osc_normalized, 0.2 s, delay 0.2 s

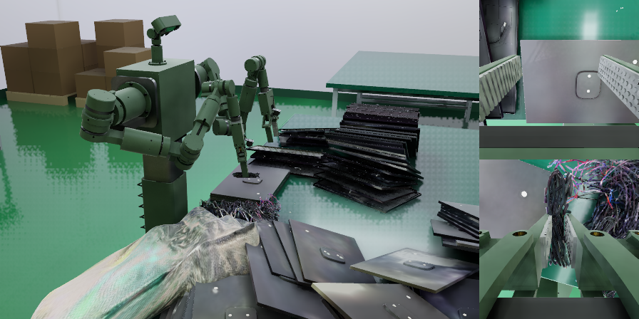R 350 21 161, 16 5 -99, 31 -95 0, 14. L 379 315 213, 21 0 -98, 0 -100 0, 82. Camera 944 -1676 871, -32 88 -34, 94 34 0

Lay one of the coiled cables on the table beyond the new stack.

[-0.007, -0.006, -0.006, 0.000, 0.000, 0.000, 0.77, 0.000, 0.000, 0.000, 0.000, 0.000, 0.000, -1.00]
